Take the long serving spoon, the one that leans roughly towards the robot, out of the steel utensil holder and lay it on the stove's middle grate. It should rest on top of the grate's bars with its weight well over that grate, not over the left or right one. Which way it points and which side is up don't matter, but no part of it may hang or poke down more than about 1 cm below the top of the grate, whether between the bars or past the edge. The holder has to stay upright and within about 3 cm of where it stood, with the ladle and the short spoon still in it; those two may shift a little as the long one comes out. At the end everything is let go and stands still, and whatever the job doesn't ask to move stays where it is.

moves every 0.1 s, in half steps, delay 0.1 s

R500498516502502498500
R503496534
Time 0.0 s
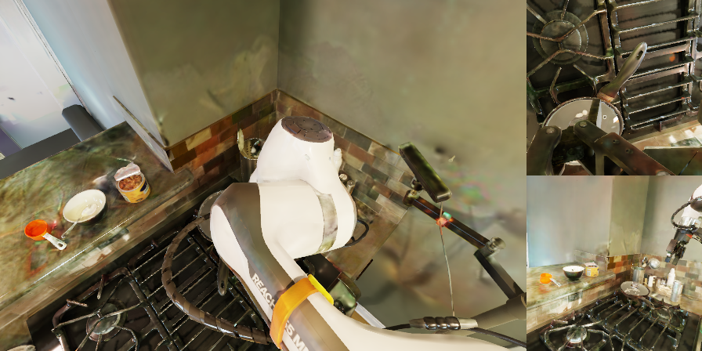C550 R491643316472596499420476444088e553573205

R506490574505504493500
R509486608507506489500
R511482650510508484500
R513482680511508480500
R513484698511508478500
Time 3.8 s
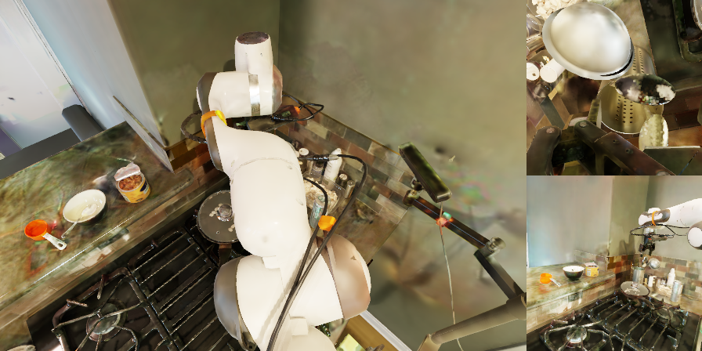C550 R499651410503599515410509458088e512601281

R499544508497498496500
R499532506497498496500
R499526506
R499516506
R499510506
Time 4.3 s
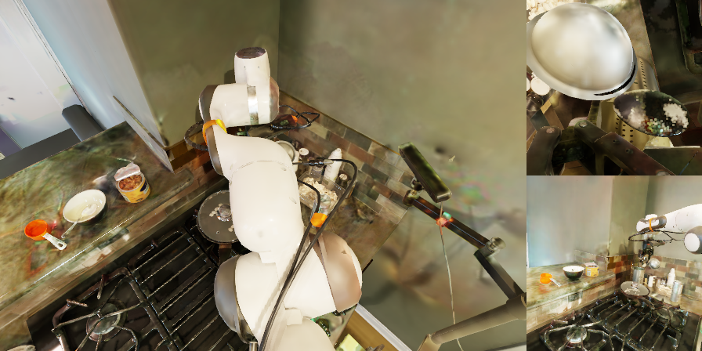C550 R499660410505599511410509456088e511605284

R501504506
R501500508
R501500508
R501500506
R501502506
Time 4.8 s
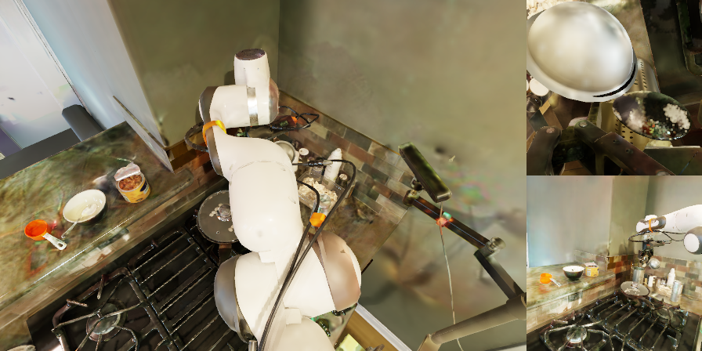C550 R499660411505599512411510456088e511605284

hold
hold
hold
hold
hold
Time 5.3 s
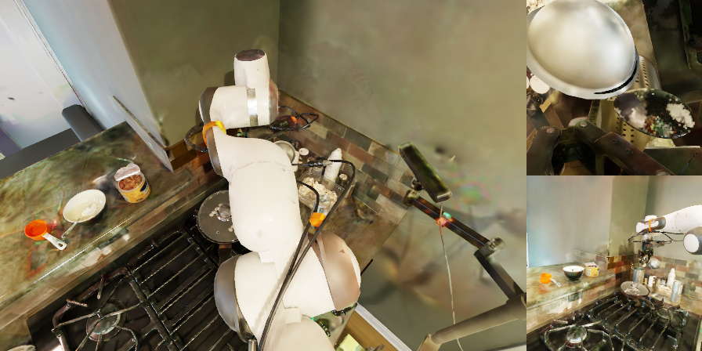C550 R499661411505599512411510456088e511605284

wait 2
R502498498500500500460
R502498498500500500460
R502498498500500500460
R502498498500500498460
R502498498500500498460
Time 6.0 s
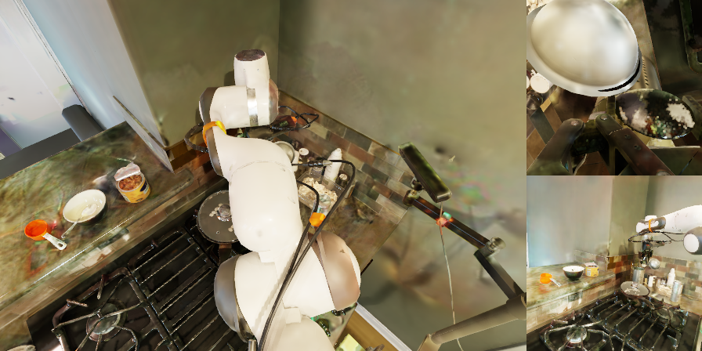C550 R499661412505599513411510456063e511606284

R502498498500500498460
R501482494500500498460
R501468492
R501434482
R502402471
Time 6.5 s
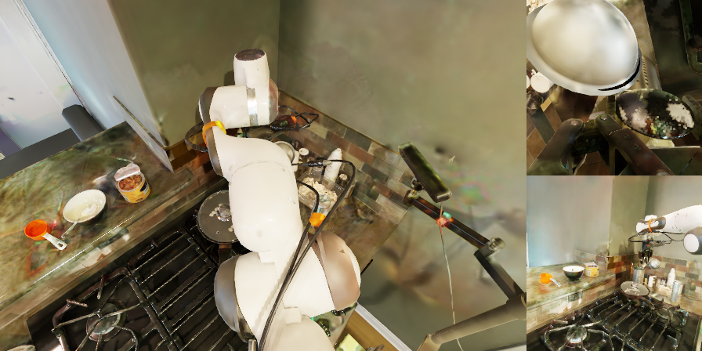C550 R499660411505599513411510456063e511605284

R509370450502502500490
R515350433504502499490
R522346412506502499490
R524352394506502499490
R522370384504502499490
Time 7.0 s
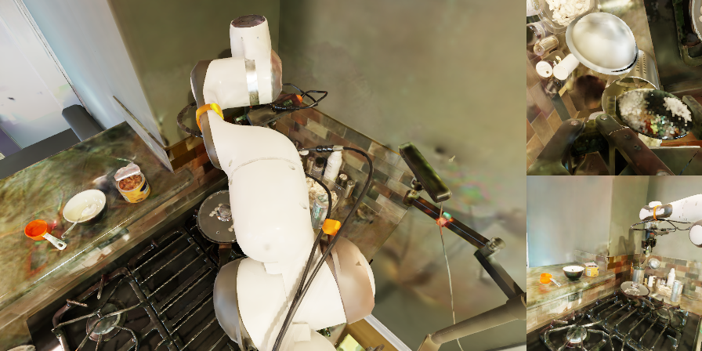C550 R501637406507598517411514456063e513597278

R520384380502502500490
R517408391
R515424405500502502490
R512448426
R508464442
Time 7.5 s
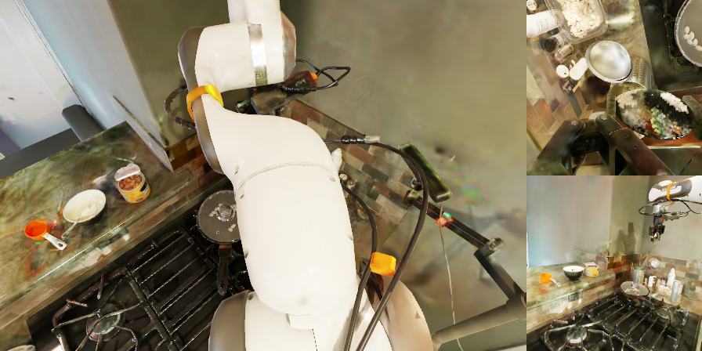C550 R505614390508597521412517455063e516583262

R504482459
R500494472
R499500480500506500490
R500500482500506500490
R498498482
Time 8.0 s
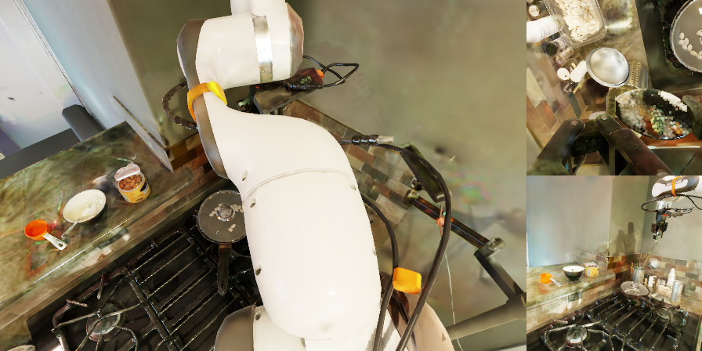C550 R506611386508597521412517455063e518580258

R498496484
R498494486
R501496490
R501498496
hold
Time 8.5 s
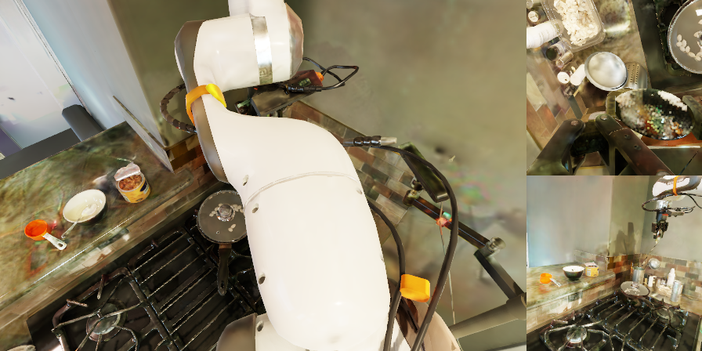C550 R506611383508597521411517457063e518579256

R501502504
R499502506
R499500504
R499498504
R499498504
R501498504
R501498504
R501498504
R487498492
R473498478502500502490
R442496445505500505490
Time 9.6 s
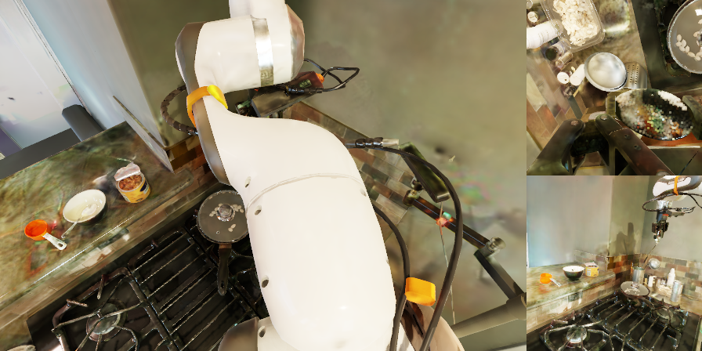C550 R506611383508597521411517457063e519578254

R417496413507500509490
R393500369508500515490
R379502339511500519490
R378508317513498522490
R383516308515498524490
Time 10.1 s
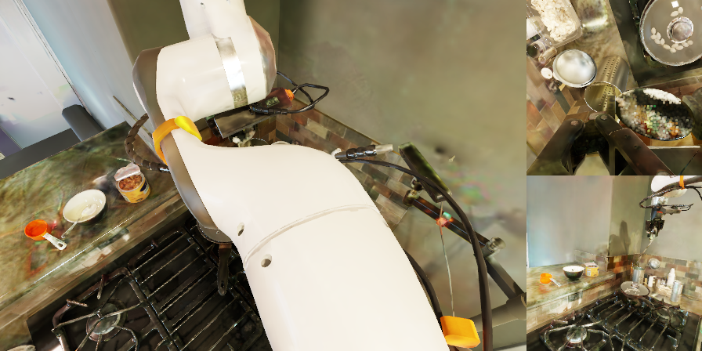C550 R488609370505596528409516461063e524573241

R392526305518498526490
R401536308520498526490
R405546313519500524490
R408554317519500522490
R413566324517502520490
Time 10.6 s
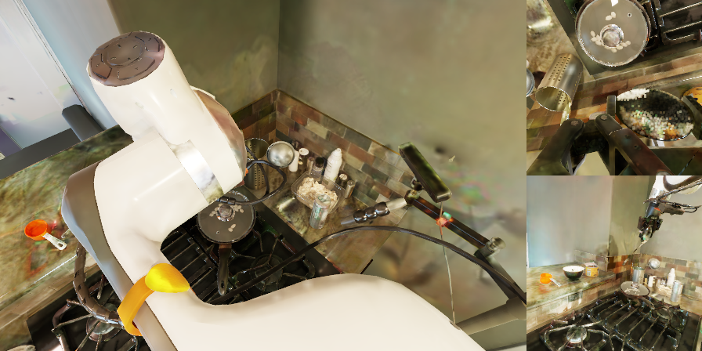C550 R463613338492592539408507463063e541570218

R416574332517502518490
R427600355514502514490
R438622371514502512490
R463652410509502509490
R484674442507502507490
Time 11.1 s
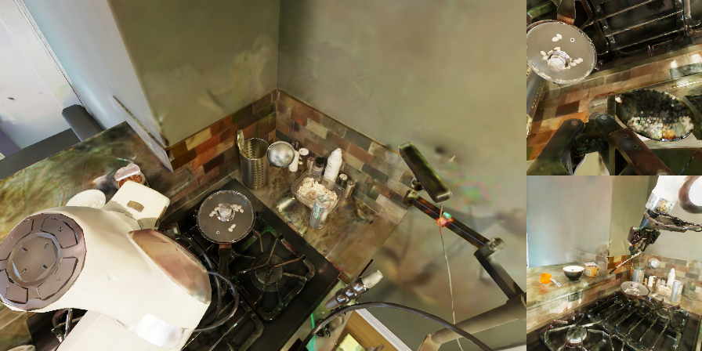C550 R444630309483587547407501463063e549572205

R506672473505502503490
R517662494
R517632508
R512608512
R509586509
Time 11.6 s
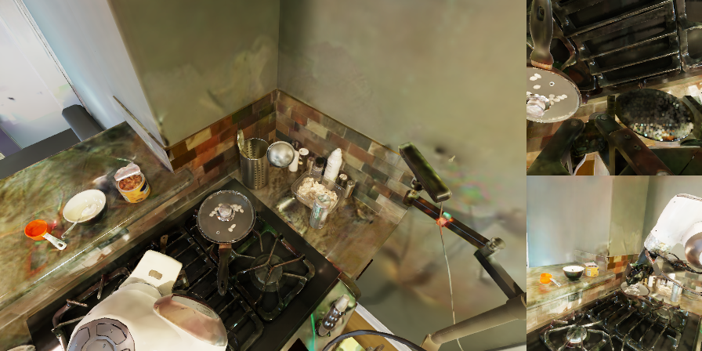C550 R443661302480585549407500462063e546572204

R510574503
R513566494
R518564487
R522568483500506500490
R524572483500506498490
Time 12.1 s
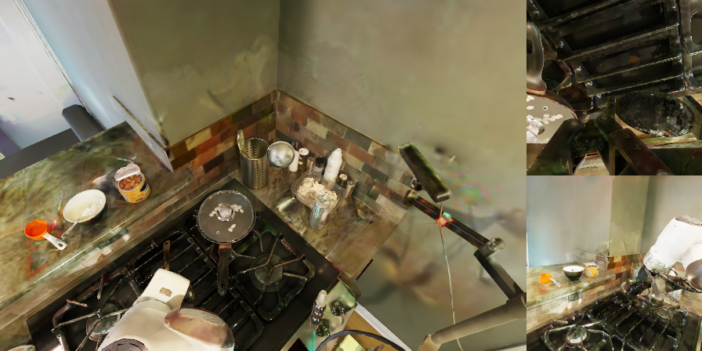C550 R443674299479585549408500462064e540571205

R524574483500506498490
R524576485498506498490
R523578489498506498490
R521578491498506498490
R519580493498506498490
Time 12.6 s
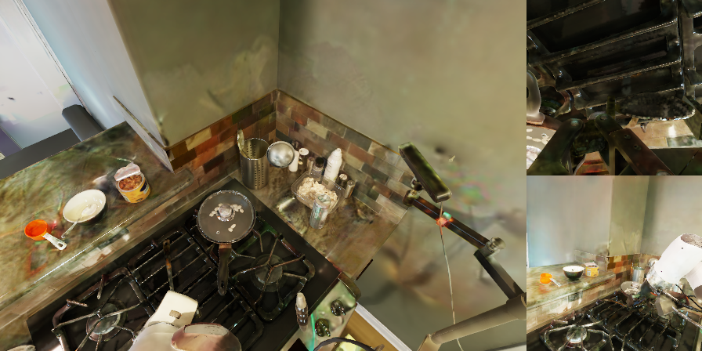C550 R445686294479584550408500462064e533570205

R518580496496506499490
R516574500496506501490
R512566502496506501490
R509552507496506501490e443502540
R504540512e456500546
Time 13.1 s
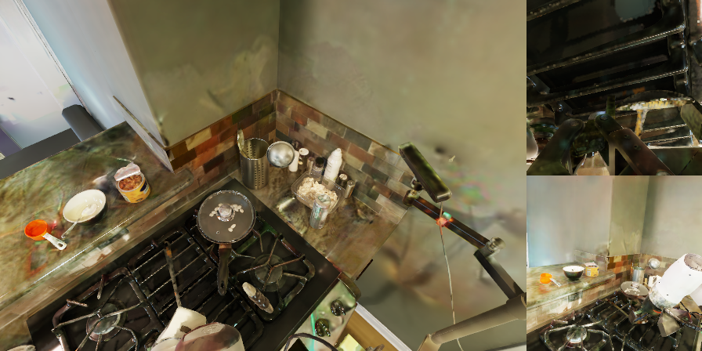C550 R448700290480585550407501462064e521571206

R496522517
R491510519
R489502520
R491498519
R493496519
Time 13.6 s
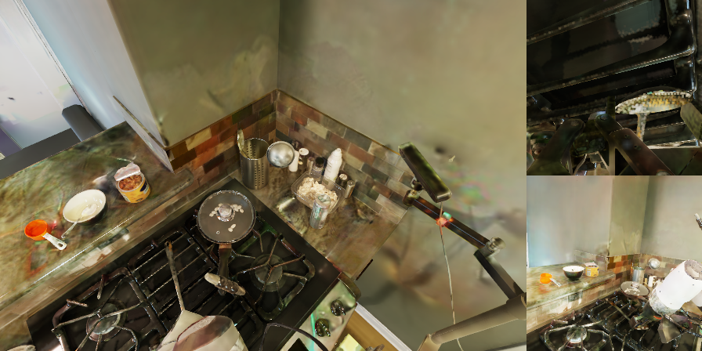C550 R449704290481585549407500463063e517571210

R493496519
R494496517
R494498513
R497498508
R499498504
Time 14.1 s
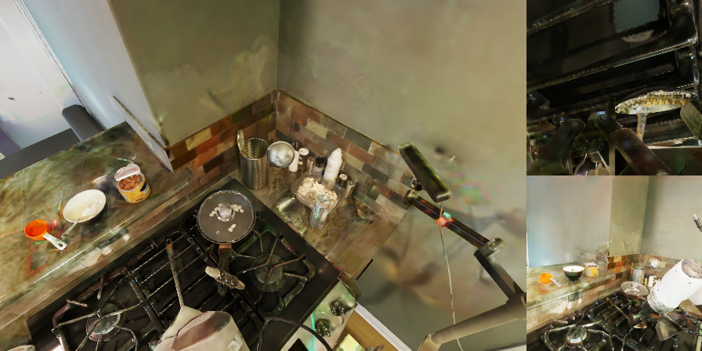C550 R448704292481585549407499464063e516571212

hold
hold
hold
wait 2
R502498500502500500525
R502498500502500500525
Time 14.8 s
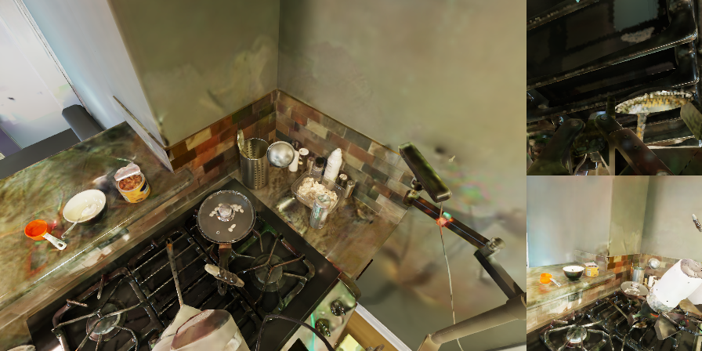C550 R448704292481585549407499465063e516571213

R502498500502500500525
R502498500502500500520
R502482500502500500506
R504466499
R504430499
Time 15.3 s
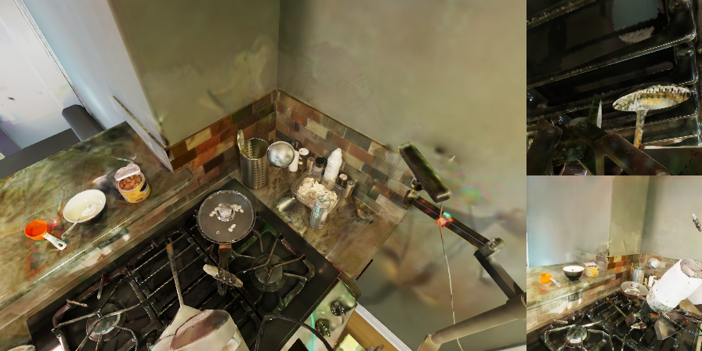C550 R447703292481585549407499465088e518570212

R511404492
R516392486e640504430
R519388479
R523410477
R525436478
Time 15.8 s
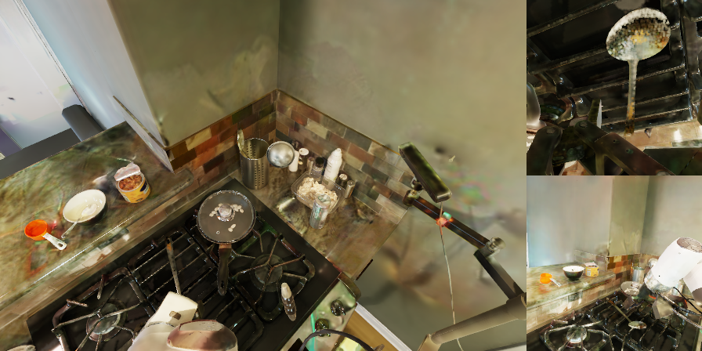C550 R445686294481584550406500465088e533570206

R528472482
R526498484495498497500
R522514487494498497500
R520518487494498497500
R518516487494498497500
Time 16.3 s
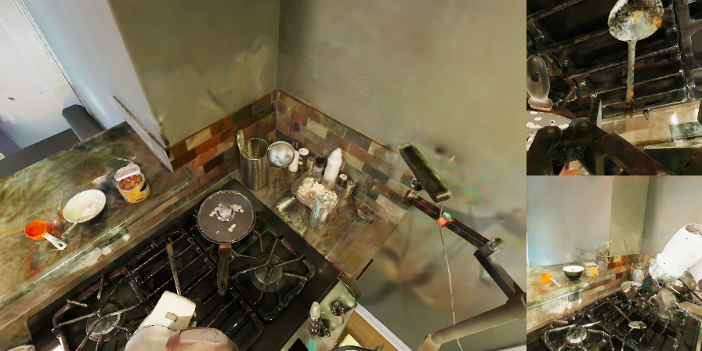C550 R446678293480583552406500465088e542572201

R518516487494498497500
R515512490494498497500
R511506492
R505500495
R504496497
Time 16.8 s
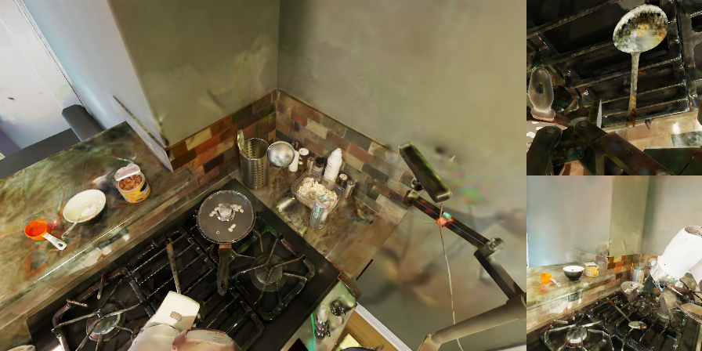C550 R448681292481585549406500465088e543572202

hold
hold
hold
hold
hold
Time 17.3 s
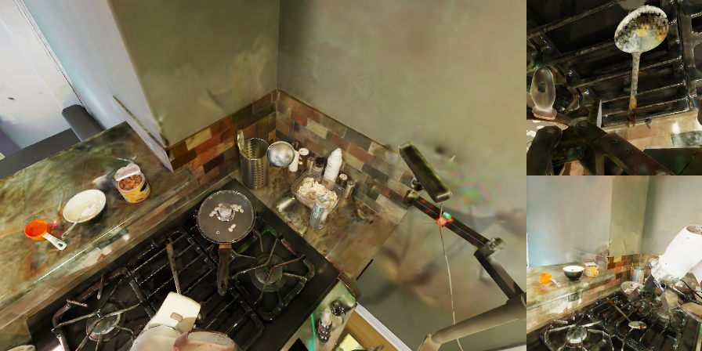C550 R448680292481585549407500464088e544572201

hold
hold
hold
hold
hold
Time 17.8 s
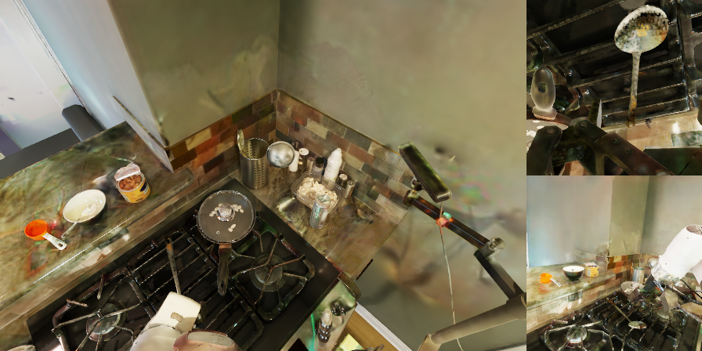C550 R448680292481585549406500465088e544572201

hold
hold
hold
hold
hold
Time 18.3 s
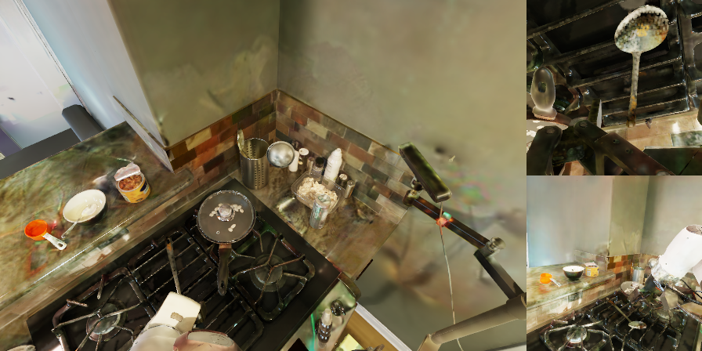C550 R448680292481585549406500465088e544572201

done
